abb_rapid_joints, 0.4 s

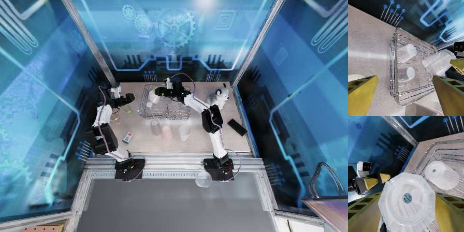R joints 34 127 107 -4 -34 37, 465 119 215, 31 89 -33, 50 -45 -74, 71. L joints 19 89 67 -24 47 -10, 415 315 206, 67 -54 -50, -14 -76 63, 92. Camera -170 -1 953, 51 0 -86, 0 -100 0
T_ROB_R: MoveAbsJ [33.8,126.6,106.5,-3.9,-34.1,37.1], vmax, fine, tool0;
T_ROB_R: g_MoveTo 71.1;
T_ROB_L: MoveAbsJ [18.7,89.4,67.2,-23.7,47.0,-10.3], vmax, fine, tool0;
T_ROB_L: g_MoveTo 91.8;

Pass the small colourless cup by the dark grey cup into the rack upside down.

T_ROB_R: MoveAbsJ [35.0,129.6,128.4,-38.9,-24.9,0.3], vmax, fine, tool0;
T_ROB_R: g_MoveTo 30.8;
T_ROB_L: MoveAbsJ [20.3,95.8,72.3,-38.0,29.4,24.7], vmax, fine, tool0;
T_ROB_L: g_MoveTo 92.6;
